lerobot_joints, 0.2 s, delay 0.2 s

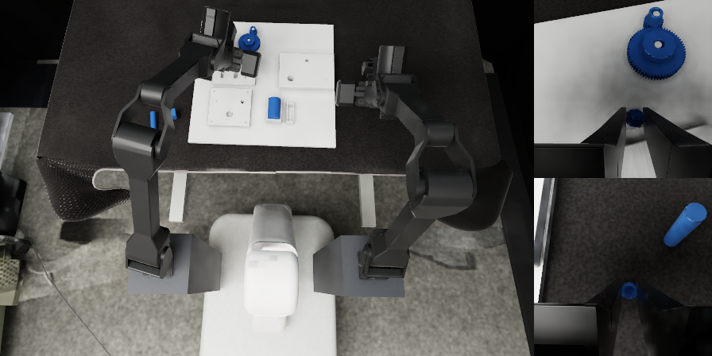R joints -2 105 61 -14 0 1, 437 -262 30, 54 -2 -84, -3 -100 0, 9. L joints -15 127 92 -17 0 0, 542 103 36, 59 -16 -79, -26 -96 0, 11. Camera -46 -7 838, 29 1 -96, 1 -100 0
{"right_j1.pos": -1.6, "right_j2.pos": 105.1, "right_j3.pos": 61.4, "right_j4.pos": -13.5, "right_j5.pos": -0.2, "right_j6.pos": 0.5, "right_grip.pos": 11, "left_j1.pos": -15.3, "left_j2.pos": 126.6, "left_j3.pos": 92.1, "left_j4.pos": -17.4, "left_j5.pos": 0.0, "left_j6.pos": 0.0, "left_grip.pos": 13}

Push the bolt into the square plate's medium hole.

{"right_j1.pos": -1.6, "right_j2.pos": 105.1, "right_j3.pos": 61.3, "right_j4.pos": -13.3, "right_j5.pos": -0.2, "right_j6.pos": 0.5, "right_grip.pos": 5, "left_j1.pos": -15.3, "left_j2.pos": 130.4, "left_j3.pos": 101.4, "left_j4.pos": -28.7, "left_j5.pos": 0.0, "left_j6.pos": 0.0, "left_grip.pos": 7}
